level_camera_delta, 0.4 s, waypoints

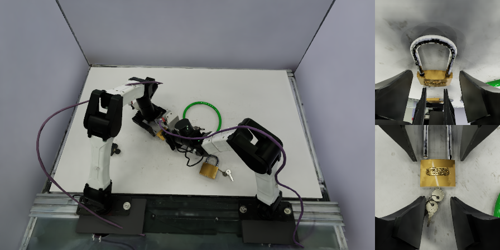R -82 894 493, -62 55 56, 67 -1 74, 38. L -144 909 549, 12 98 -14, 65 3 76, 76. Camera 925, 0 85 53, 100 1 0

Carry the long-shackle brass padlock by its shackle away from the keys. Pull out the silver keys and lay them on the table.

R493508504499500500501 L484498516506503504501
